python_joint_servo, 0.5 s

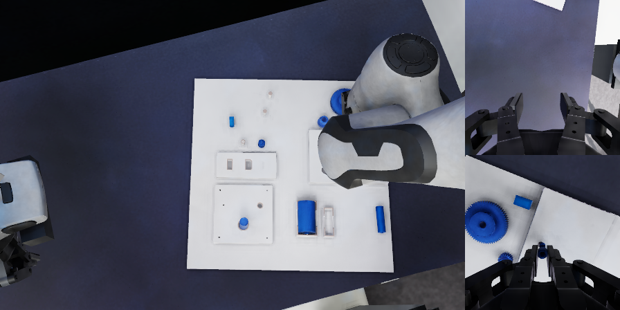R joints -15 5 10 -156 -2 161 39, 398 -285 64, 0 0 -100, -100 -4 0, 11. L joints -9 -40 9 -154 6 112 40, 326 256 304, -3 -1 -100, -100 -1 3, 44. Camera 166 19 990, 27 -8 -96, -28 -96 0
right.servo_j([-0.266, 0.087, 0.167, -2.726, -0.040, 2.810, 0.682])
right.gripper.move(0.011)
left.servo_j([-0.149, -0.704, 0.158, -2.682, 0.098, 1.950, 0.701])
left.gripper.move(0.044)

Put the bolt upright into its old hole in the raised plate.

right.servo_j([-0.270, 0.096, 0.171, -2.724, -0.045, 2.815, 0.687])
right.gripper.move(0.000)
